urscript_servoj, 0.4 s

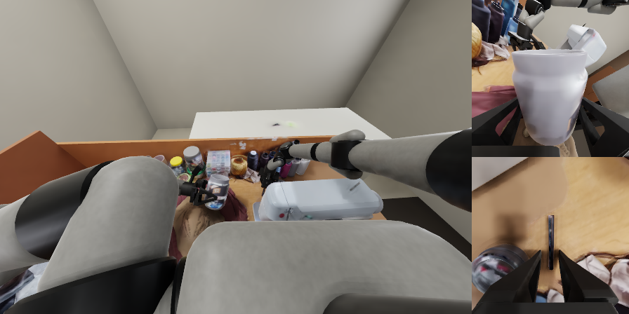R joints -52 12 -78 -38 -35 -45 -48, 462 -108 13, -22 9 -97, 37 93 0, 29. L joints -9 76 -41 -107 58 2 -68, 345 147 144, -7 -97 -22, -78 -8 62, 86. Torso joints 659. Base. Camera 63 62 653, 70 -1 -72, -1 -100 0
servoj([-0.9024, 0.2116, -1.3637, -0.6620, -0.6136, -0.7899, -0.8318]) # right
rq_move(172) # right
servoj([-0.1495, 1.3329, -0.7082, -1.8759, 1.0079, 0.0367, -1.1887]) # left
rq_move(11) # left
set_torso([0.659])
set_base([0.000, 0.000, 0.0000])

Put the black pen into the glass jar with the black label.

servoj([-0.9042, 0.2154, -1.3759, -0.6758, -0.5965, -0.7799, -0.8314]) # right
rq_move(166) # right
rq_move(126) # left
set_base([0.000, 0.000, 0.0009])
